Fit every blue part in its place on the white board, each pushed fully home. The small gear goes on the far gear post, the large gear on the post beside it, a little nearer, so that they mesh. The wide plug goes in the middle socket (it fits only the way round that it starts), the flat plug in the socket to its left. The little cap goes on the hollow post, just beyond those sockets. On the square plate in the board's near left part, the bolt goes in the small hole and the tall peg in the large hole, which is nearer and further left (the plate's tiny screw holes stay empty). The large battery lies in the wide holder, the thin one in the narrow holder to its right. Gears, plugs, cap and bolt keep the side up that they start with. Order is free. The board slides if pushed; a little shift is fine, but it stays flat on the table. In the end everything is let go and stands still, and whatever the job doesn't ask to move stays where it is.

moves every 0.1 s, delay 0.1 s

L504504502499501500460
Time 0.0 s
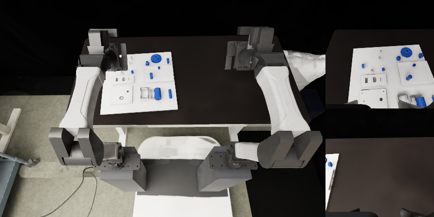C562 R576657380491567574600507505073 L457659382502566575600495502073

L508507505498502500460
L515514509495504501470
L522521513492505501492
L528529517490507502511
L529532518489507503500
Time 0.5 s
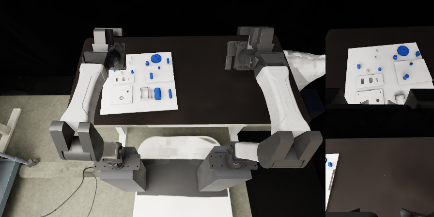C562 R576657380491567574600507505073 L463663385506570571600495497032

L522527515491505502500
L523525515492504502500
L524525516491505502500
L528526517491506502500
L530531517489506503500
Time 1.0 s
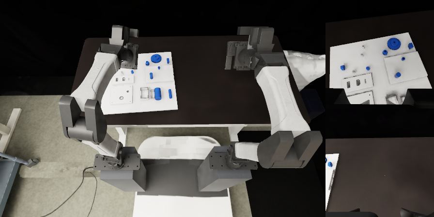C562 R576657380491567574600507505073 L473672391511577563599497487030

L529535514488506503500
L525531511489505503500
L522532509489505503500
L518531506490504502500
L516530505490504502500
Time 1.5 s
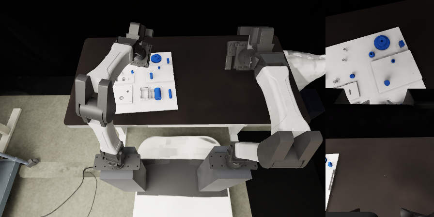C562 R576657380491567574600507505073 L484682398513583553598497479030

L513529502491503502500
L510527501493503502500
L507524499494502501500
L506521499495502501500
L506519500496502501500
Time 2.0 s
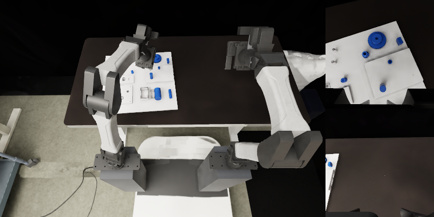C562 R576657380491567574600507505073 L486688400513586549598498478030

L506520501496502501500
L506520501496502500500
L506520501497501500500
L505518501497501500500
L505515499
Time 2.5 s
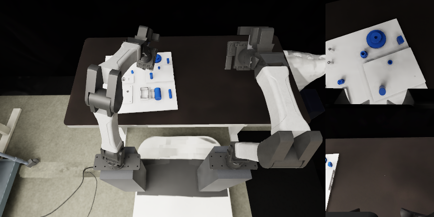C562 R576657380491567574600507505073 L487691401513586549597498478030

L504515497497502501500
L504515496496502501500
L503515496496501501500
L503515495496501501500
L502513496496501501500
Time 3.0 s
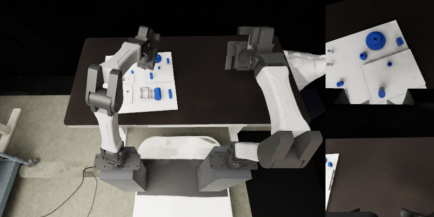C562 R576657380491567574600507505073 L487692401513587548597498477030

L501509496
L500506497
L500503497
L500502497
L500502497
L500502497
L499502497
L499502498
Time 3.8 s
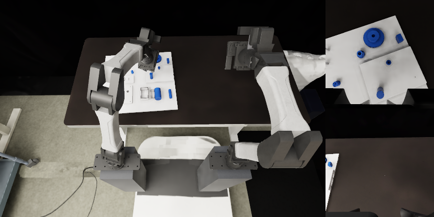C562 R576657380491567574600507505073 L488694401513588546597498477030

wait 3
L500503500
L500506501
L501511502
L502514503
L503516506
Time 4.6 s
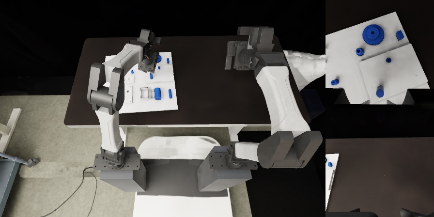C562 R576657380491567574600507505073 L488697399513589544597498477030

L504515508502500498500
L505513510503500498500
L505510510504500498500
L504507510504500498500
L504506510504500498500
